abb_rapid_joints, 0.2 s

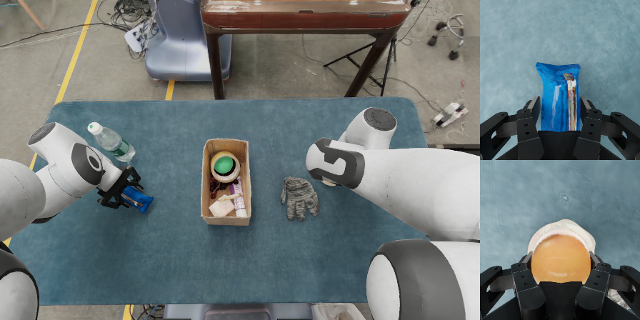R joints 0 28 -8 -124 7 152 30, 559 -334 38, 1 -1 -100, -100 -3 -1, 60. L joints -2 23 14 -129 -27 134 109, 470 313 45, -17 -28 -94, -86 51 1, 48. Camera 247 -32 857, 39 1 -92, 0 -100 -1
T_ROB_R: MoveAbsJ [-0.2,27.6,-7.7,-124.1,6.6,151.9,30.2], vmax, fine, tool0;
T_ROB_R: g_MoveTo 60.3;
T_ROB_L: MoveAbsJ [-2.1,22.5,13.9,-129.4,-27.2,134.5,109.1], vmax, fine, tool0;
T_ROB_L: g_MoveTo 48.5;

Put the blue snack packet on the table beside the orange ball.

T_ROB_R: MoveAbsJ [0.1,23.9,-8.2,-124.9,6.0,148.6,30.6], vmax, fine, tool0;
T_ROB_R: g_MoveTo 20.3;
T_ROB_L: MoveAbsJ [-2.0,20.5,14.3,-130.5,-26.7,133.0,108.9], vmax, fine, tool0;
T_ROB_L: g_MoveTo 48.8;
